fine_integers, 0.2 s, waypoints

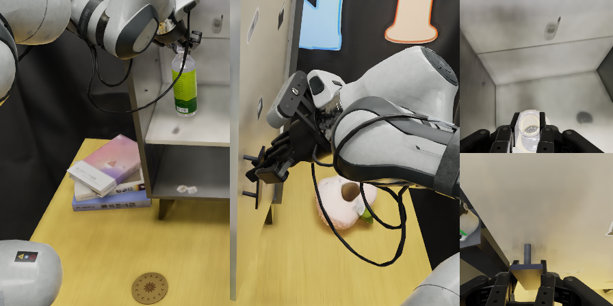R 264 -65 528, 18 65 -74, 96 -28 0, 31. L 668 139 542, 63 -10 -77, -15 -99 0, 27. Camera -333 -71 1080, 75 7 -65, 9 -100 0
26353,-6510,52766,-20601,-15493,-7988,3054,66842,13853,54171,28958,-2148,10502,2691

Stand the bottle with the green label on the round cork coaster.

26541,-6545,52961,-20635,-15432,-8104,4,66570,13995,53885,28974,-2147,10482,2664
